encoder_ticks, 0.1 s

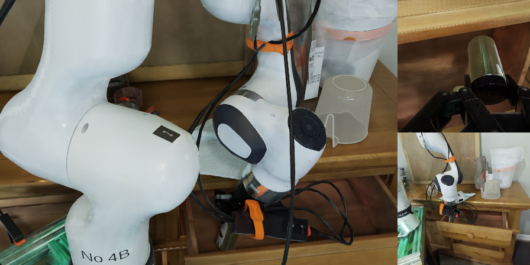R joints 24 14 -22 -160 84 151 -129, 300 38 -85, 2 42 -91, -77 59 25, 44. Camera -187 -390 604, 54 60 -58, 74 -67 0
2324,2210,1796,226,3008,3772,582,44

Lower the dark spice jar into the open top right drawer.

2294,2447,1844,369,3159,3722,434,4
